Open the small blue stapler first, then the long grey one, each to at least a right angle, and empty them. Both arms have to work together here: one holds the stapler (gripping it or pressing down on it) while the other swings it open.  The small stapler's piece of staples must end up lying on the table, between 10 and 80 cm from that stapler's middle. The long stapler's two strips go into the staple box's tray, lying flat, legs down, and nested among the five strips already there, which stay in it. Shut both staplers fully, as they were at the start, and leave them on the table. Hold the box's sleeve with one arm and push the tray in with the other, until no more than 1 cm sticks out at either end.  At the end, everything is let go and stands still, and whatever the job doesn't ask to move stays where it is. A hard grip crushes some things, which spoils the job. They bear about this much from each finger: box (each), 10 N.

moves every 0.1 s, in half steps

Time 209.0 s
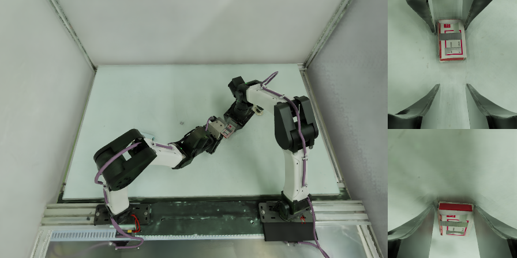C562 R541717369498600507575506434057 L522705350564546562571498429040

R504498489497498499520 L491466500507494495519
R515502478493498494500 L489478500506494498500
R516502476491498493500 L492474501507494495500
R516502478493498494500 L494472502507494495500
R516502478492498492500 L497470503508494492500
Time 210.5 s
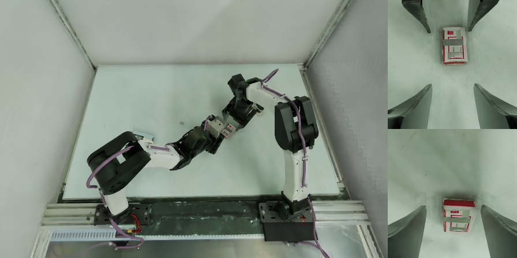C562 R542715369501600508574504433067 L521701349563543565572498431050

R501424478494498502500 L502504499
R501424478495496504500 L501504497
R500422476495496504500 L500504500
R500422476495496504500 L500504500
R500420476497496503500 L500504500
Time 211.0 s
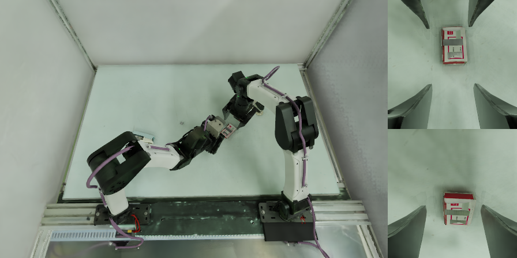C562 R542712370501600507574503433067 L521701349563543565572498431050

R500422476497496503500 L500504500
R500428476497496503500 L500504500
R500430476498496505500
R499434478498496505500
R499434477498496505500
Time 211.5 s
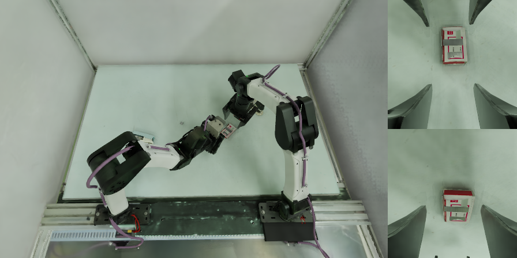C562 R542710369502600506574502433067 L521701349563543565572498431050

R499434478498496505500
R499438478498496505500
R499450478498498505500
R498472481495498504500
R499494483493500503500
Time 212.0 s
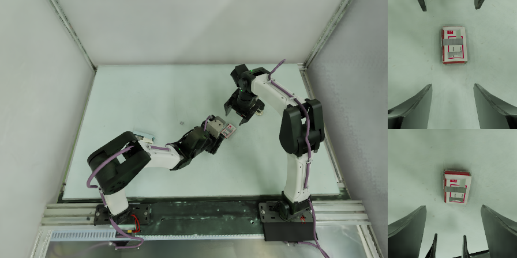C562 R542701368500600508575505434067 L521702349563543565572498431050

R500510489494500501500
R499512494
R499512498
R500512500
R500512500
R500512500
R500512500
R499512498
R501512497
R501512497
R501512497
R501510497
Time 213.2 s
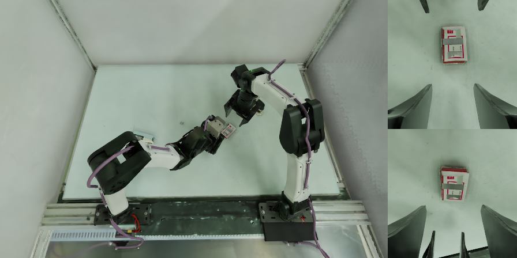C562 R542701367499600506575504434067 L521702349563544564572498431050

R501508497
hold
hold
hold
hold
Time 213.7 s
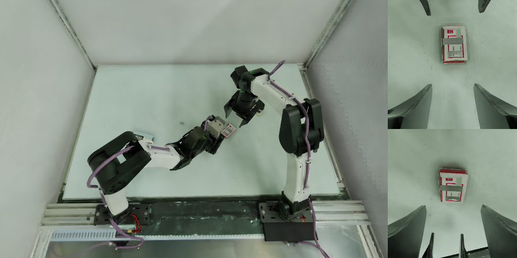C562 R542702366500600505575504434067 L521702349563544564572498431050

hold
hold
hold
hold
hold
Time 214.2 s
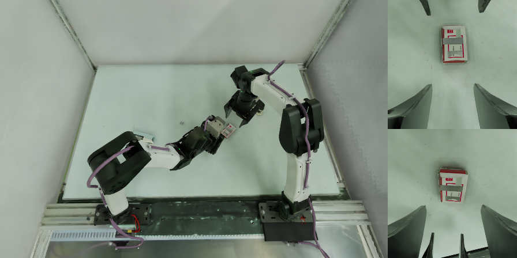C562 R542702366500600505575504434067 L521702349563544564572498431050

hold
hold
hold
hold
hold
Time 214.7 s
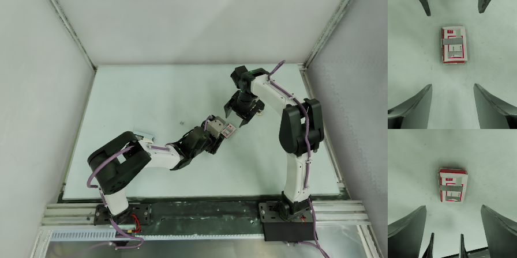C562 R542702366500600505575504434067 L521702349563544564572498431050

done
